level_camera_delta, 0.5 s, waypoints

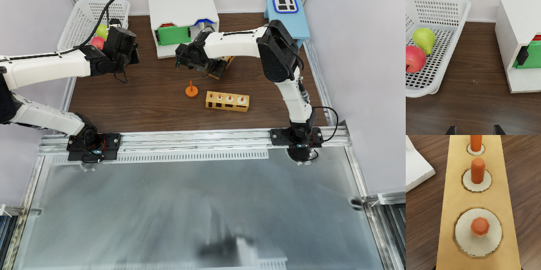R 63 666 600, 39 72 58, 85 -3 -53, 52. L -296 575 600, -15 51 85, 99 2 16, 30. Camera 746, 0 92 39, 100 0 0

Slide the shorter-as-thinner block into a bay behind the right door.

R460470520503444501459 L500500500500500500501
